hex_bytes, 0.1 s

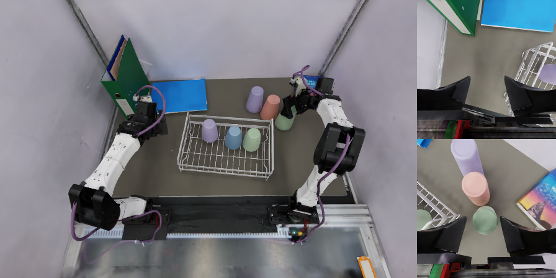R 349 815 623, -44 66 61, 82 2 57, 86. L -272 763 480, -21 73 65, 97 6 24, 86. Camera 944, -3 87 49, 100 4 0

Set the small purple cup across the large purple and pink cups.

8AC75D7A47FE80C7FC01C800800800800800800000
